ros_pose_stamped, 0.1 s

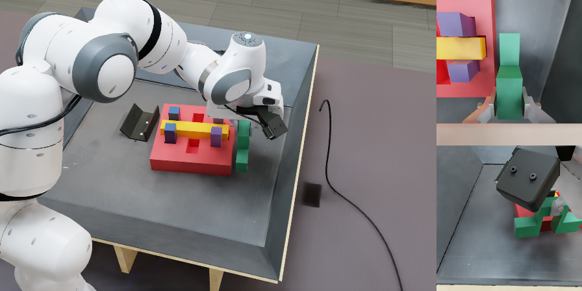R 545 -274 135, 2 0 -100, 17 -99 1, 31. Camera -331 -448 1076, 64 18 -75, 27 -96 0
pose: {position: {x: 0.5451, y: -0.2742, z: 0.1354}, orientation: {x: 0.996, y: 0.086, z: 0.007, w: 0.003}}
gripper: {position: 0.0309}

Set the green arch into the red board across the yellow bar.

pose: {position: {x: 0.5430, y: -0.2408, z: 0.2114}, orientation: {x: 0.996, y: 0.082, z: 0.001, w: 0.023}}
gripper: {position: 0.0000}
